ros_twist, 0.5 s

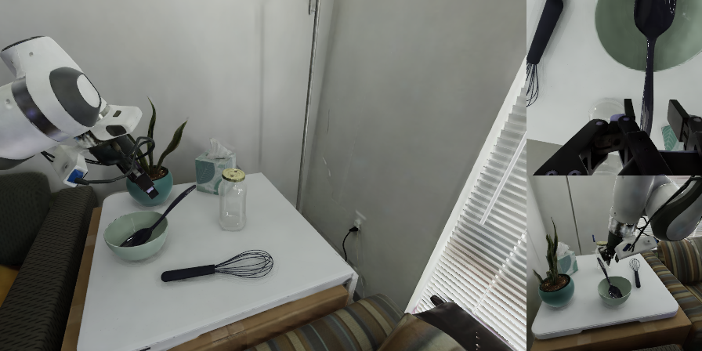R 653 160 177, 41 -10 -91, 23 97 0, 38. Camera 330 -350 508, 77 46 -45, 53 -84 6

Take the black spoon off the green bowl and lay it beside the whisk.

twist: {linear: {x: 0.025, y: 0.013, z: -0.022}, angular: {x: 0.00, y: -0.03, z: -0.01}}
gripper: {position: 0.038}
